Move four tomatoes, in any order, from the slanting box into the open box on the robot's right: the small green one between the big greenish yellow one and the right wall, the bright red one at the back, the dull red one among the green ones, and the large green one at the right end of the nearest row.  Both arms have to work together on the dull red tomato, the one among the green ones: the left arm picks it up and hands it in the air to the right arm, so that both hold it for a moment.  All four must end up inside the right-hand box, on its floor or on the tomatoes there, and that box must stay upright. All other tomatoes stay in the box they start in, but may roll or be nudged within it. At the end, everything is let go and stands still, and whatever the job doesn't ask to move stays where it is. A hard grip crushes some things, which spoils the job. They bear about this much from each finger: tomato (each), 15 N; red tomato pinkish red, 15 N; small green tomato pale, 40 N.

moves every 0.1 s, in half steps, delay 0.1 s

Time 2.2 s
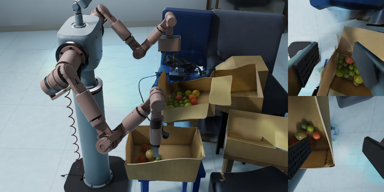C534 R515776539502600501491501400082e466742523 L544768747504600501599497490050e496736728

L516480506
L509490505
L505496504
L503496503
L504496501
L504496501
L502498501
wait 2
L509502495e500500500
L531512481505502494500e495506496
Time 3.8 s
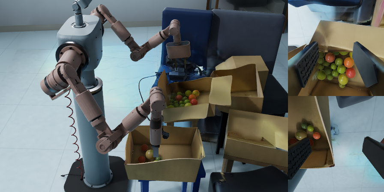C534 R515776539502600501491501400082e466742523 L565774729520598508597482486050e495737725

L541590308491516482500e470528470
L513592301486514486500e467528471
L490588311485512490500e469524472
L476576338485510493500e473520476
L469558374487508497500e478516482
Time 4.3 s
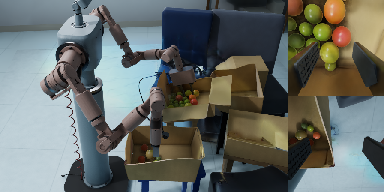C534 R515776539502600501491501400082e466742523 L572796682534594496592466479050e488743719

L476536426490506500500e485510490
L489514470e493506496
L495504493
hold
hold
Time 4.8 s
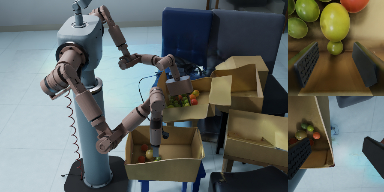C534 R515776539502600501491501400082e466742523 L567803668534594489591465478050e485745716

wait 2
L502508491502500501500
L501516483503502503500
L500514484
L503514487500500503500e529482519
L505522488502500504500e535476524
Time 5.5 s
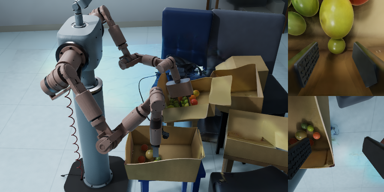C534 R515776539502600501491501400082e466742523 L567806665532594490592466478050e486744715

L508516499
L508516499
L508524499
L506520499e521488522
L505518497e524484525
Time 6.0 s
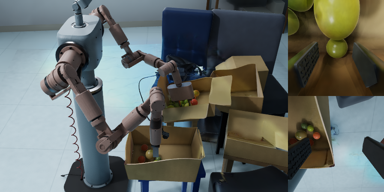C534 R515776539502600501491501400082e466742523 L569812664531595491592468477050e491740718

L512520505
L509522502
L507518498
L504510498500500500485e511490509
L501502498500500500485e511492512
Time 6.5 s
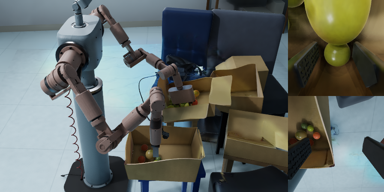C534 R515776539502600501491501400082e466742523 L570817664531595491592468477046e494738720

L502498504501502498493
L499500502
hold
hold
L500498500
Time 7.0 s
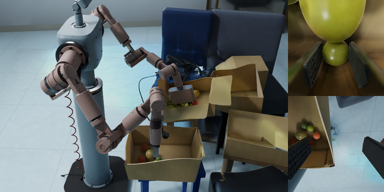C534 R515776539502600501491501400082e466742523 L571816663532594490591467476038e495737721

L500496500
L496486502
L492476504e512494520
L490474502e515494523
L492474509
L492474509498504499500
L492474509500506497500
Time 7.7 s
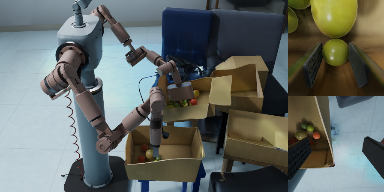C534 R515776539502600501491501400082e466742523 L569810664532594490591467476037e497737725

L491478514501512496500
L490478515499516494500
L490480518499516494500
L491482521501518493500
L493480521501518493500
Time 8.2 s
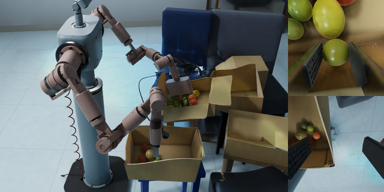C534 R515776539502600501491501400082e466742523 L567803667535592485586462465037e497739734

L492482522499516494500
L494490513500508497500e490514518
L498498506e490512502
hold
hold
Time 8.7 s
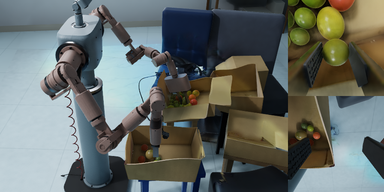C534 R515776539502600501491501400082e466742523 L566800670536591482581460457037e496742739

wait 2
L498496496498504499500e499502502
L494484482498512499500e500500500
L488470464498524496500e502496494
L484454448496534492500e502496491
L478442435495542491500e503494487
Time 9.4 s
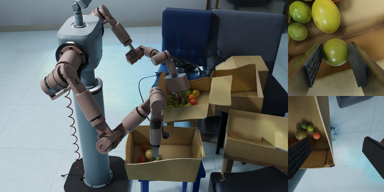C534 R515776539502600501491501400082e466742523 L564797665536591477574458447037e496742739

L472430427495548488500e504492483
L469420428494552485500e504490483
L463412425494554482500e505490481
L460410429494554479500e505490481
L459412433493554476500e504490483
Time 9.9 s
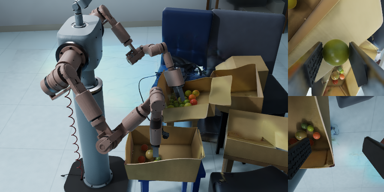C534 R515776539502600501491501400082e466742523 L555777647532584457535447422037e496740735

L460418441493550476500e503490484
L463426451494542479500e503492484
L466436462495534481500e503492487
L473452473497526485500e502494491
L484472484496516492500e502496494
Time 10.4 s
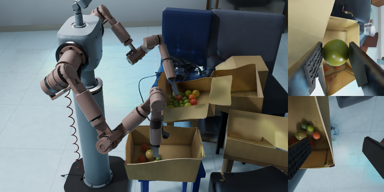C534 R515776539502600501491501400082e466742523 L546759634528576441491441420037e497738731

L495488493498506499500e500498497
hold
hold
hold
hold
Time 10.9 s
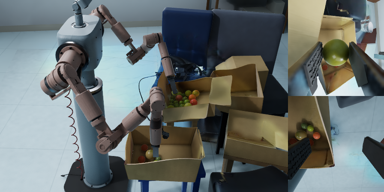C534 R515776539502600501491501400082e466742523 L545756633526575439486441421037e497738731

R502500504500498500500e500500500
R507502514504490498500e502500504
R514504524507482498500e504502508
R522506536509474495500e505502512
R529506550512466492500e507502516
R533506561515458491500e508502519
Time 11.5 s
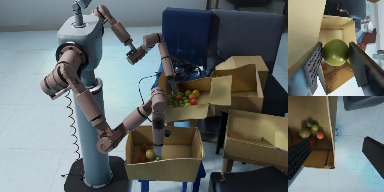C534 R518777544504600507507506400082e467743525 L545756633526575439486441421037e497738731

R537504572516452490500e509500523
R539500581519450487500e510502526
R540498593521446484500e510502529
R539496597522446479500e508502528
R538490601522446477500e509502530
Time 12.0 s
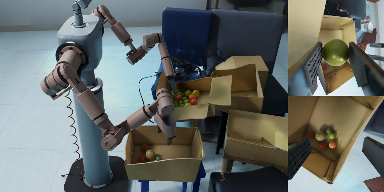C534 R528777565509596526553517417082e469743531 L545756633526575439486441421037e497738731

R539486607523444475500e510500532
R538482611524446473500e512498533
R535476612524448471500e509500533
R531472611524450468500e509500533
R527468605524454468500e507500532
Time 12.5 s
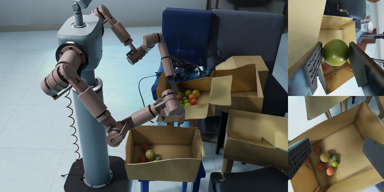C534 R538773593513585551591511459082e472743539 L545756633526575439486441421037e497738731

R525466598524460468500e507498532
R525464593523464469500e507498529
R520466586520468470500e508496528
R517466576517472473500e507496526
R515468567515478476500e507496524
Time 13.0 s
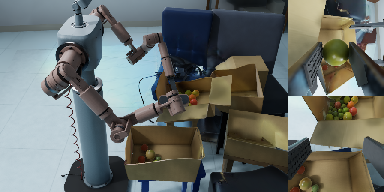C534 R544764616514569571599487493082e474742546 L545756633526575439486441421037e497738731

R514472555515482479500e505498519
R510478542511486483500e503498515
R507484529507492488500e501498511
R503490518504496493500e501500506
R501496508e500500503
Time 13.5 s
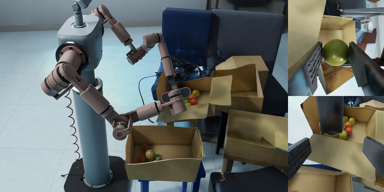C534 R547758628515560579596471504082e475742550 L545756633526575439486441421037e497738731

hold
hold
hold
hold
R498504506500498500469
R497508513500498500469
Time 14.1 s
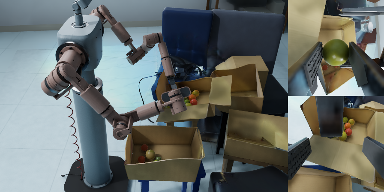C534 R547758628515559579595470505073e474742551 L545756633526575439486441421037e497738731

R494508516501500498487
R496506515
R497506510
R496496515
R492488519
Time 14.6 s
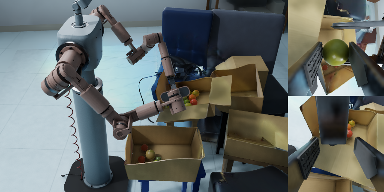C534 R546759632515559580595469505053e474743552 L545756633526575439486441421037e497738731

R494492513
R494488513
R493482515
R495486512
R499494504500500500482
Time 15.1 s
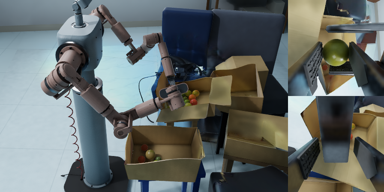C534 R545756636515558580595469505053e474743554 L545756633526575439486441421037e497738731

R499498502500500500482
R499500502500500500492
hold
hold
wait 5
L499500502500500500524
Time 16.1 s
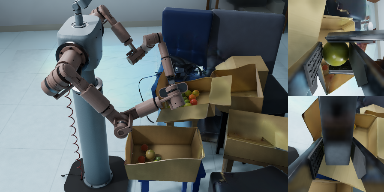C534 R544756636514559580595470505037e474743555 L545756633526575439486441421037e497738731

L499500502500500500524
L496492507500500500509
L493482515e520482529
L497486510e520480532
L499486514
